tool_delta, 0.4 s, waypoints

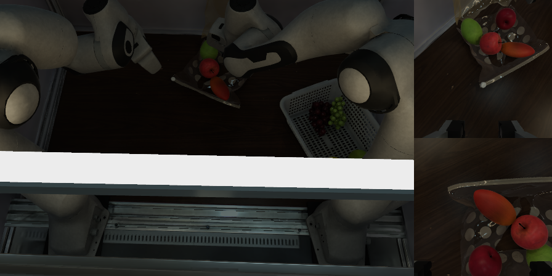R 115 963 775, 3 99 14, -87 -4 48, 77. L -168 914 748, 31 93 21, 57 0 -82, 27. Camera 1150, 2 89 45, 100 -2 0

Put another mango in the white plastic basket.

R454622546486489484501 L500500500500500500501
